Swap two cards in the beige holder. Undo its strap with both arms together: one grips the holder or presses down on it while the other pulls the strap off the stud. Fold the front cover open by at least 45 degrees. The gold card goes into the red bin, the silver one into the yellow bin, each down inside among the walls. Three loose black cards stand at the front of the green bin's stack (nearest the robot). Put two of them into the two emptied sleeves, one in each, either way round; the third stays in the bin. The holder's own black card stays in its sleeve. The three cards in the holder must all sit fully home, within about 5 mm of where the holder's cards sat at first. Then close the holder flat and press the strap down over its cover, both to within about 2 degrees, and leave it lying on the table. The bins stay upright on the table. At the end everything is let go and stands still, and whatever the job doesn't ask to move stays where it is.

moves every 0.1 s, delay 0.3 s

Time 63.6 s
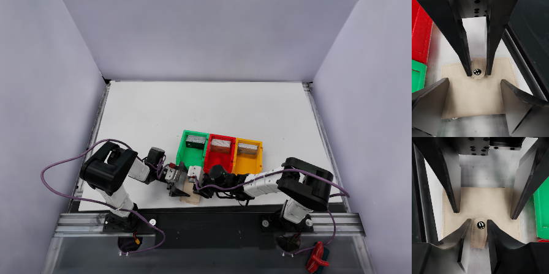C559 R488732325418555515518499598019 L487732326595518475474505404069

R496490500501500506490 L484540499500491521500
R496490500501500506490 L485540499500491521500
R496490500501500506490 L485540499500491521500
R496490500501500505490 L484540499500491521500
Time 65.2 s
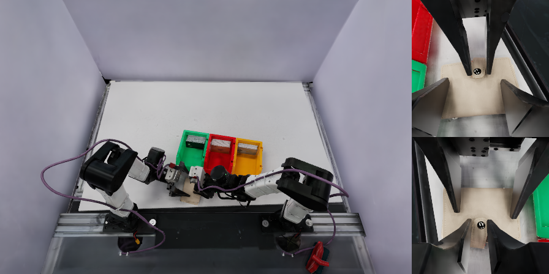C559 R488731325416552516518499598019 L487732326595518475474505404069

R493483501501500507490 L484540499500491521500
R492482501501500507490 L484540499500491521500
R492480501501500508490 L484540500500491521500
R491479502501500508490 L484540500500491521500
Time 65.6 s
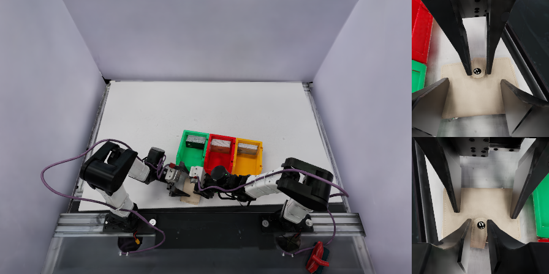C559 R488731325416552516518499598019 L487732326595518475474505404069

R491479502501500508490 L484540500500491521500
R491479501501500508490 L484540499500491521500
R491479501501500508490 L484540499500491521500
R491479501501500508490 L484540499500491521500
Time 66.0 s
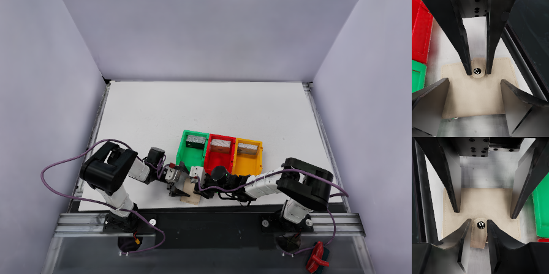C559 R488731325416552516518499598019 L487732326595518475474505404069

R491479501501500508490 L484540500500491521500
R491479501501500508490 L484540500500491521500
R491479502501500508490 L484540499500491521500
R491479502501500508490 L484540499500491521500
R491479501501500508490 L484540500500491521500
R491479501501500508490 L484540500500491521500
R490477502501500509490 L484540499500491521500
R489474502501500510490 L484540500500491521500
R488471502502500511490 L484540499500491521500
R488469502502500512490 L484540500500491521500
R487466502502500513490 L484540500500491521500
R486464502502500513490 L484540500500491521500
R485462503502500514490 L484540500500491521500
R484460503503500515490 L484540499500491521500
R484461503503499515490 L484540500500491521500
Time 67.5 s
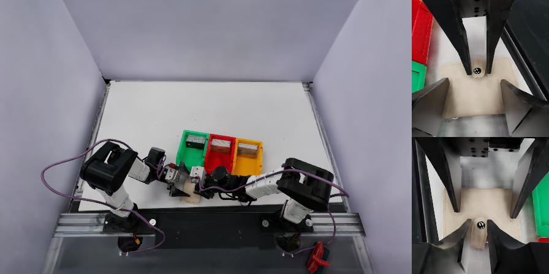C559 R488731324415551516518499598019 L487732326595518475473505404069

R483461503503499514490 L484540500500491521500
R483462503503499514490 L483541500500491521500
R483462503503499514490 L484541500500491521500
R483462503503499514490 L484541500500491521500
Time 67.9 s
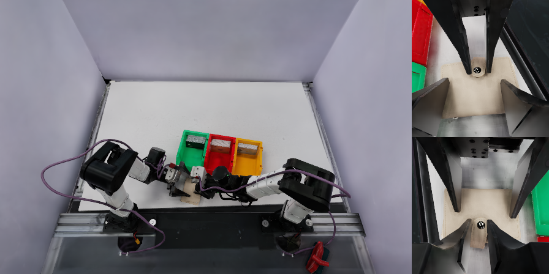C559 R488730324415550516518499598019 L487731326595518474473505404069

R483462504503499514490 L484541499500491521500
R483462504503499514490 L483541500500491521500
R483462503503499514490 L483541500500491521500
R483462503503499514490 L484541499500491521500
R483462504503499514490 L484541499500491522500
R483462504503499514490 L484541499500491522500
R483461503503499514490 L483541500500491522500
R483460503503499514490 L483541500500490522500
R483459503503499514490 L483541500500490522500
R483458503503499514490 L483541500501491521500
R483457504503499514490 L483541500501490522500
R483457504503499514490 L483541500501490522500
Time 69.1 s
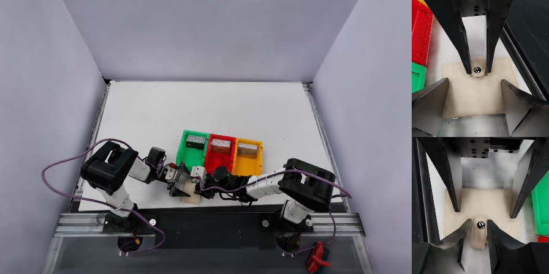C559 R488730324415550516518499598019 L487731325595518474473504404069

R483458504503499514490 L483541500501490522500
R483459504503499514490 L483542501501490522500
R482460504503499514490 L483542501501490522500
R482460504503499514490 L483542500501490522500
